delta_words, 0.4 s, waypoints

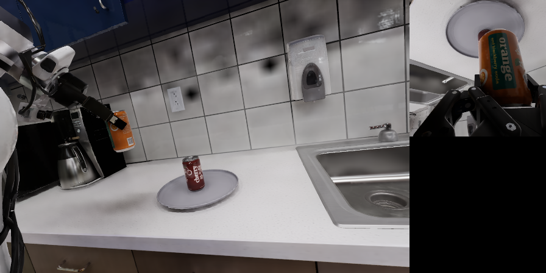R -232 18 534, 59 75 30, -45 0 89, 58. Camera 275, -3 17 99, 98 19 0

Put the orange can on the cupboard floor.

R right 32 up 135 away 21 tipnear 1 ccw 8 tipleft 1 close 40
